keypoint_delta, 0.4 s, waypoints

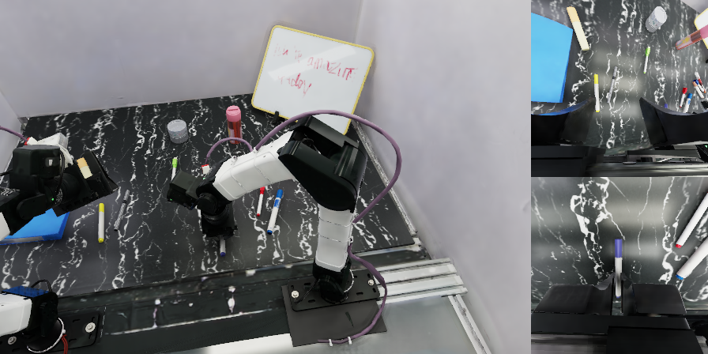R -110 745 475, -4 91 41, 99 -2 13, 11. L -398 631 516, 1 61 80, 91 -33 24, 88. Camera 765, 0 75 67, 100 0 0

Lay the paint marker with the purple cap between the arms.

R502505501511494514489494510 L500500500
